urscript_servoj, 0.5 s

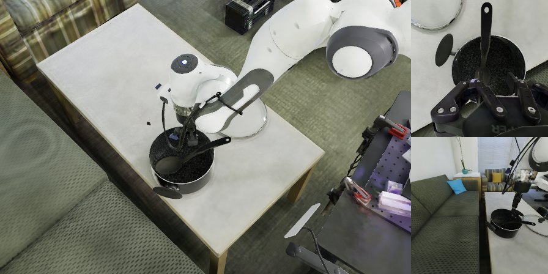R joints 7 65 10 -82 -14 145 -24, 661 178 211, -2 0 -100, -70 71 2, 50. Camera 233 704 1330, 30 -42 -86, -82 -57 0
servoj([0.1154, 1.1262, 0.1679, -1.4250, -0.2386, 2.5364, -0.4172])
rq_move(112)

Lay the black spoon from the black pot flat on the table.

servoj([0.1216, 1.2519, 0.1569, -1.2942, -0.2552, 2.5496, -0.4552])
